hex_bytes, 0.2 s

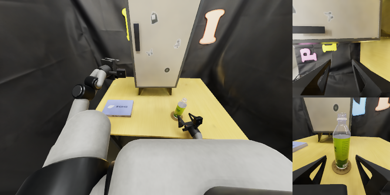R 265 498 321, -21 0 98, 98 0 21, 84. L -173 214 494, 37 14 92, -5 99 -13, 59. Base. Camera 597, 0 70 71, 100 1 0

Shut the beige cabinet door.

done
